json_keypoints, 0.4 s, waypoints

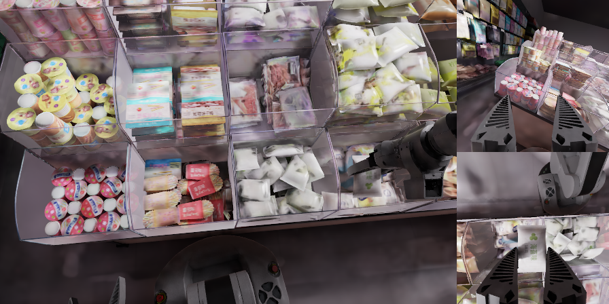R 342 -442 282, 13 0 -99, 17 98 2, 75. L 215 271 231, 93 2 -36, 14 -94 30, 119. Base. Camera 196 -15 948, 38 -12 -92, -23 -97 3
{"right": {"points": [326.5, -442.2, 401.1, 333.8, -489.0, 281.0, 350.2, -395.2, 283.2]}, "left": {"points": [102.4, 268.0, 273.6, 224.1, 205.1, 251.7, 205.0, 336.4, 210.3]}, "base": [0.0, 0.0, 0.000]}

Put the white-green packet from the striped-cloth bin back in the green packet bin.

{"right": {"points": [352.9, -333.9, 397.0, 353.2, -377.7, 276.6, 368.8, -289.1, 278.0]}, "left": {"points": [102.2, 268.0, 274.0, 223.8, 205.2, 252.0, 204.7, 336.4, 210.6]}}
